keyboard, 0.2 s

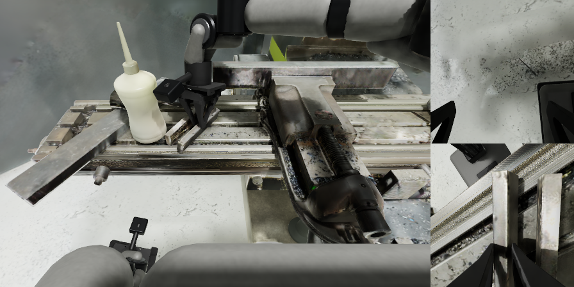R -35 325 379, -1 94 -33, -82 18 54, 18. L -247 722 217, -16 87 47, 97 23 -10, 89. Base. Camera 362, 0 72 69, 100 -1 0

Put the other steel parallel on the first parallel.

R> a1 k1 l2 x18
